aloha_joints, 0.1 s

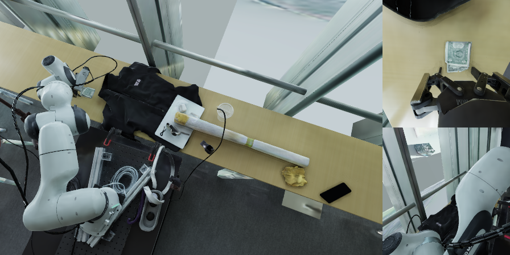R joints 34 82 18 -53 -25 133 -43, 532 523 11, -1 0 -100, -99 -12 1, 88. Camera 229 -366 1270, 25 9 -96, 36 -93 0
[0.592, 1.423, 0.311, -0.932, -0.433, 2.315, -0.756, 1.00]

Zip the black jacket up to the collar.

[0.578, 1.365, 0.317, -0.999, -0.432, 2.318, -0.748, 1.00]
